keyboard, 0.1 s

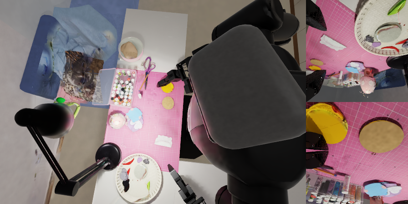R 34 870 272, -65 73 -20, -69 -68 -22, 0. L 88 770 -184, -47 58 67, -33 -82 47, 85. Camera 882, 0 98 19, 100 0 0

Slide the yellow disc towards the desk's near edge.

R> d6 s1
